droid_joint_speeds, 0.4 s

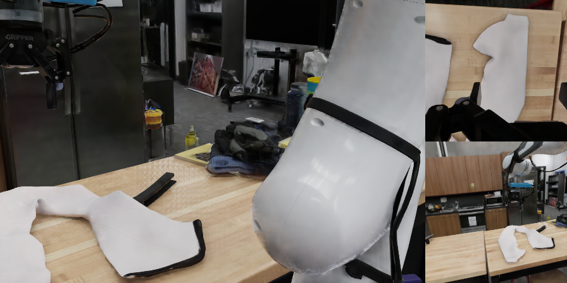R joints 6 -14 8 -118 11 99 14, -152 436 316, -12 -16 -98, -99 7 11, 88. Camera -419 -231 488, 66 68 -31, 72 -69 0

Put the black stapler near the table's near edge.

[-0.15, 0.10, -0.10, -0.08, -0.09, 0.23, 0.18, 0.00]
